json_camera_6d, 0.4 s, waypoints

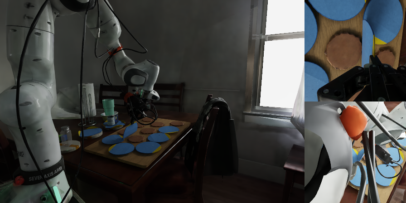R -108 112 1002, -32 86 40, -79 -47 38, 2. Camera 437, -4 -98 -21
{"arm": {"position": [-0.108, 0.112, 1.002], "rotation": [-0.518, 0.192, -0.833, -0.792, -0.475, 0.383], "gripper": 0.002}}

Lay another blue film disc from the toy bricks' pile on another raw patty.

{"arm": {"position": [-0.063, 0.150, 0.997], "rotation": [-0.503, 0.198, -0.841, -0.744, -0.595, 0.304], "gripper": 0.000}}
